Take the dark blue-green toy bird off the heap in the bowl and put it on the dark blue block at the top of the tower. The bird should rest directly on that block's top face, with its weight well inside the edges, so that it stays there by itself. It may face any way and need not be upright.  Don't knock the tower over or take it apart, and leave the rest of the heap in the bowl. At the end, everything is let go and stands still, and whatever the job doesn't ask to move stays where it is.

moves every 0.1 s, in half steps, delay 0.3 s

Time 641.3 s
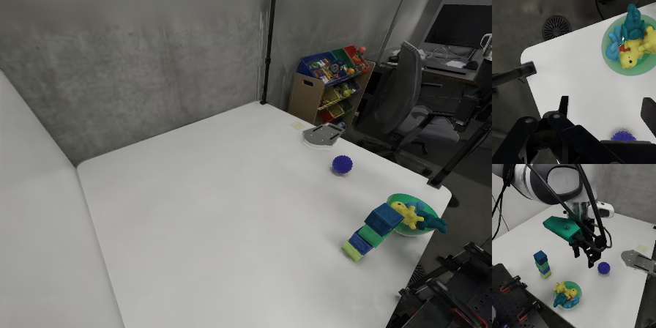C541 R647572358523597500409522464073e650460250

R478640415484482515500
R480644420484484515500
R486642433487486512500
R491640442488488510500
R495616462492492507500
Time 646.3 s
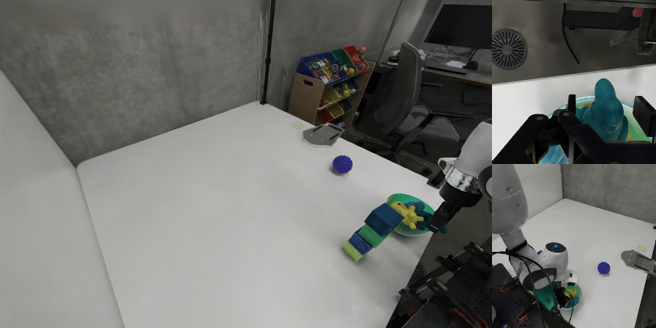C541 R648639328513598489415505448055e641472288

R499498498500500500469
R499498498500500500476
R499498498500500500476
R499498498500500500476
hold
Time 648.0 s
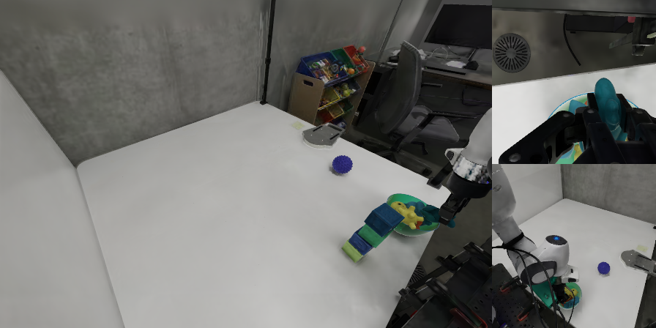C541 R649628328515598486414506450024e644467278

R414394532445530491490
R393422541441532493490
R383448548437532492490
R376466554436532494490
R372474560436532494490
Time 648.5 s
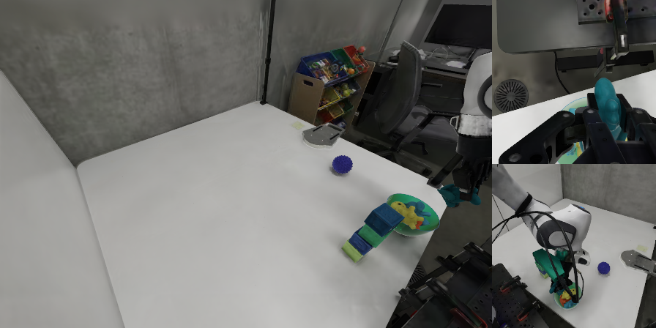C541 R645602329518590460407502463024e645463268

R372478562441528499490
R375478563448526499490
R393482555461518501490
R410484548471512502490
R438492536482508503490
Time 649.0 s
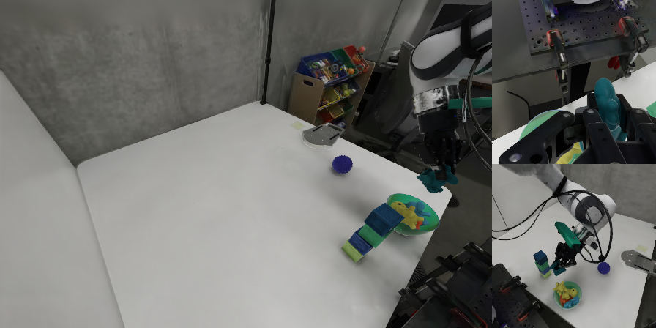C541 R626591335510570429402496482024e637472287

R455496524489504503490
R469498516490504503490
R474500510493504504490
R475500508493504504490
R475502506493504504490
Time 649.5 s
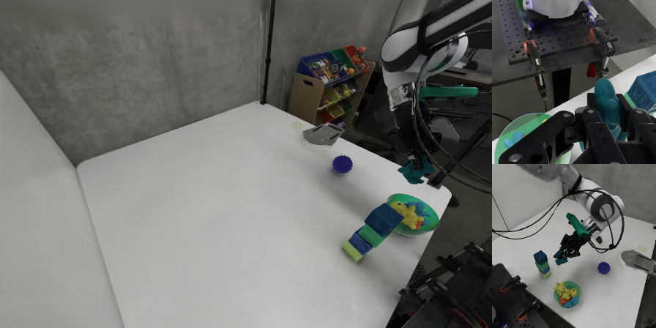C541 R616589341506561421401495488024e633481298

R479504506495502504490
R487506506
R493504504
hold
hold
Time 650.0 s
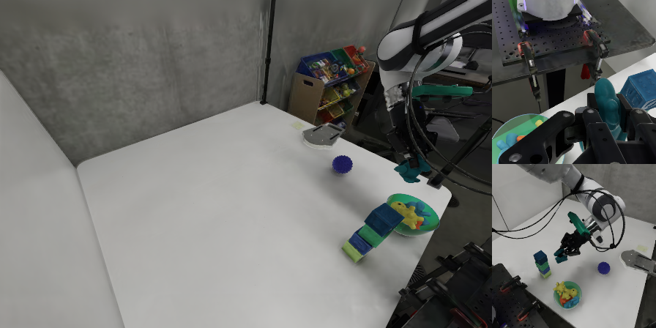C541 R613589341504559419401493490024e632483300

R502496499
R503496497
R503498497
R503498497
R503498495
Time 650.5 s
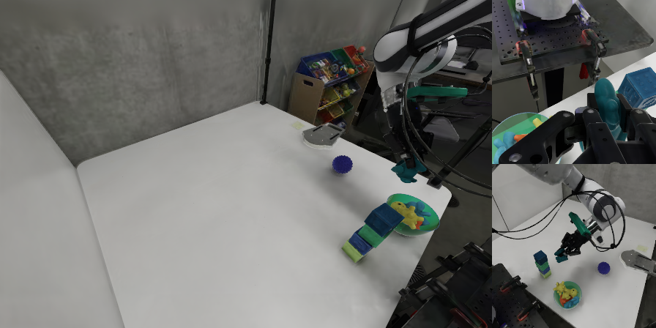C541 R612589342504558419401493490024e631484301

R501498496
R501498496
R501498496
R501498496
R501498496
R490498482
R478498467
R459500446
R443502429502502501490
R429504417
R422506409507504502490
R421506405507504502490
R426506406507504502490
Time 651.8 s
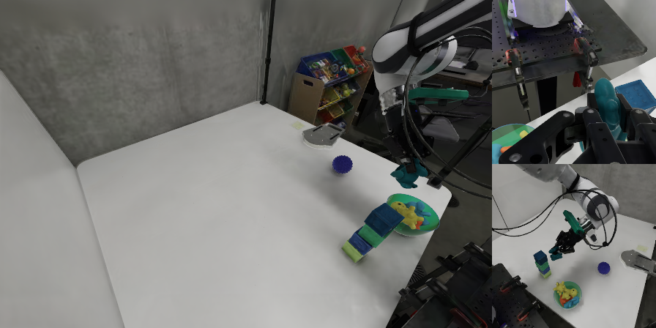C541 R606588335504556417401491489024e630482298

R441520422506504500490
R454532439508504500490
R473540466508504500490
R487542483506504498490
R495540497506504498490
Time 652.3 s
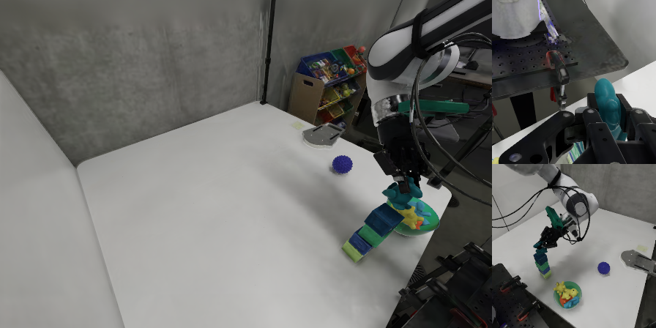C541 R592589318503556417401489489024e628476290

R495538504506504498490
R493530506504504499490
R492526509
R492522509
R491522511
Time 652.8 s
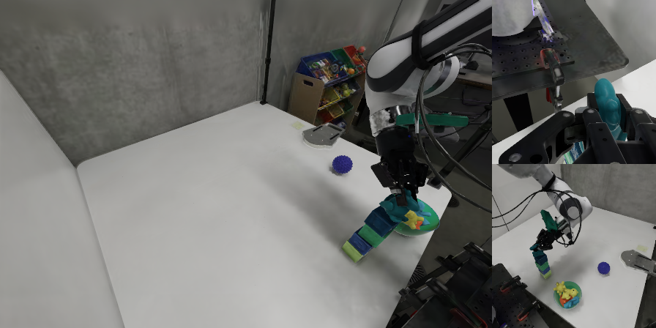C541 R591593314502557418401489490024e627475288

R493520511
R493520511
R492518509
R493512506
R495506504
R497500505
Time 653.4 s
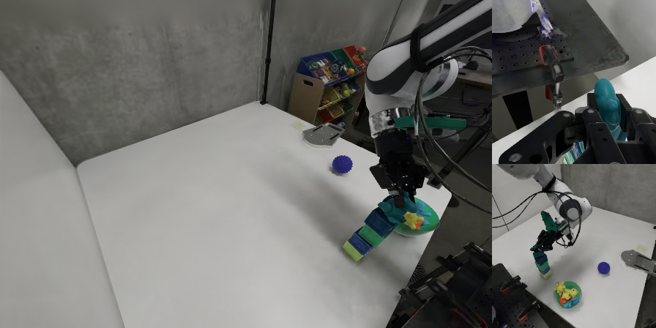C541 R591595314502558419401490490024e627475289

R500496506
R500496506
R499496504
hold
hold
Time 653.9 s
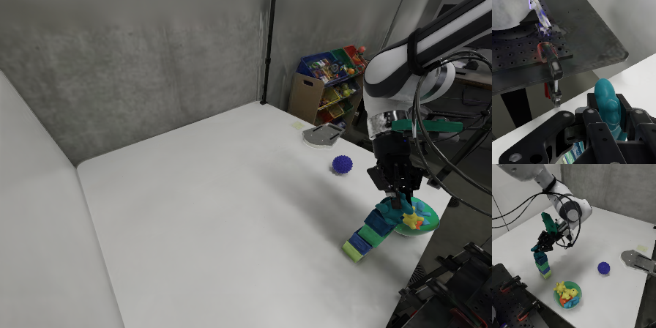C541 R590596314501558419401490491024e627476289

hold
hold
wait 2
R501498498500500500534
R501498498500500500534
R501498498500500500534
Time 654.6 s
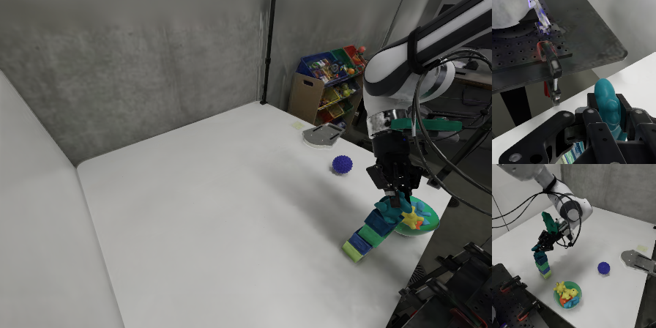C541 R590596315501559419401490491024e627476290

R501498498500500500525
R501498498500500500515
R501498498500500500506
hold
hold
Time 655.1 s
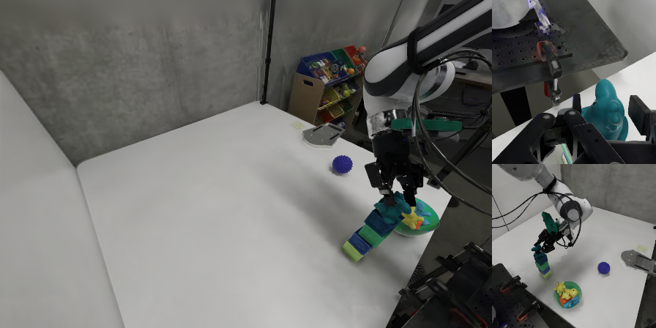C541 R590596315501559419401490491055e627476290

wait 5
R502488512500500500530
R502476527500500500530
R501454552500500500527
R501436571502500499517
R501418579502500499508
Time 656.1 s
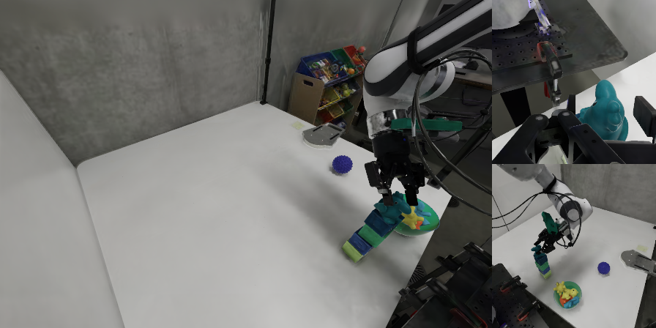C541 R590596315501558419401490491066e627476290

R504408576
R506420563
R509436550
R510464533
R510484520501496496500
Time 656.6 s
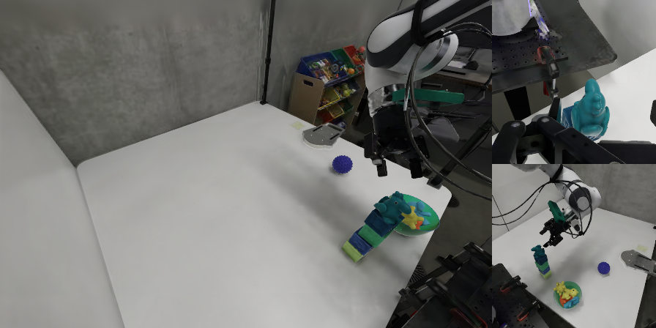C541 R589583325499558419401488493088e628476290

R510496514501496496500
R512502511501496496500
R512504511501496496500
R510504512503496495500
R508504512
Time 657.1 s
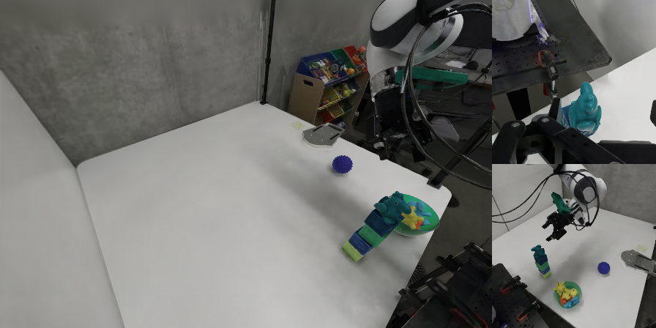C541 R588576328499558418401488493088e629476290

R503504510
R502504506
R499504502
hold
hold
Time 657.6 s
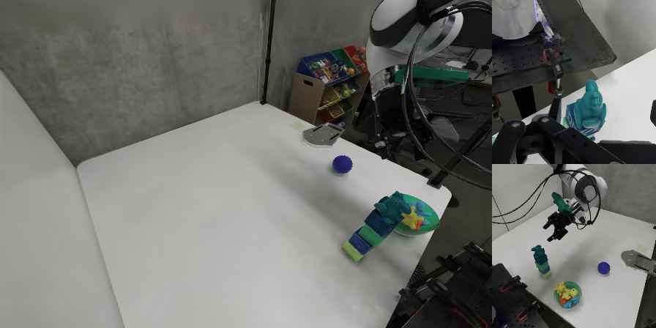C541 R590576330501559419401490491088e629476291

hold
hold
hold
hold
hold
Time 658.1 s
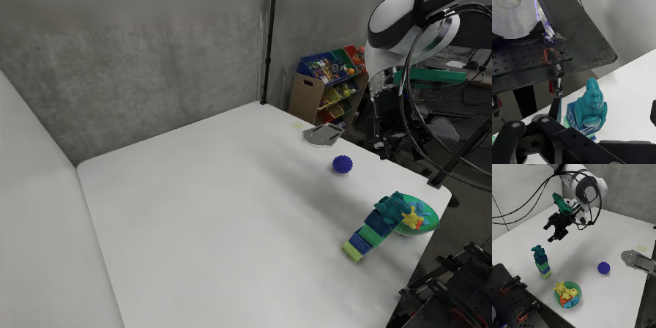C541 R590577330501559419401490491088e629477291

hold
hold
hold
hold
hold
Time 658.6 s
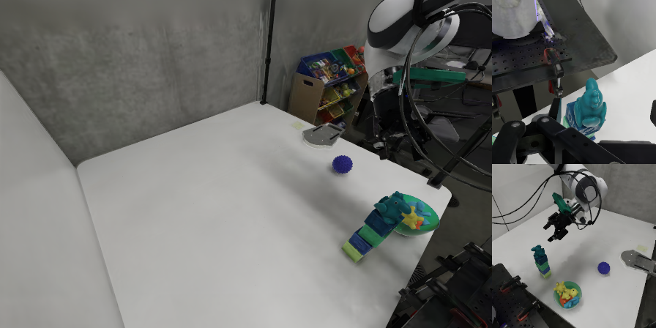C541 R589576330501559419401490491088e629477291

hold
hold
hold
hold
hold
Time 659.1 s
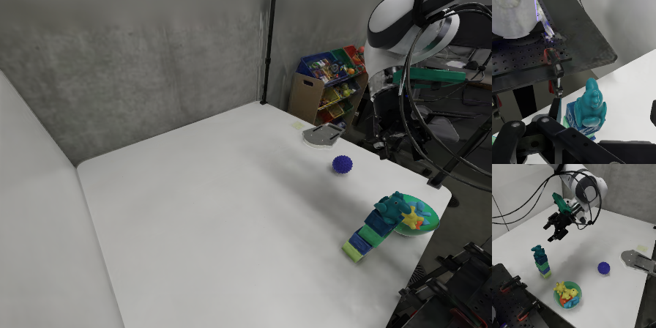C541 R590576330501559419401490491088e629477291

done
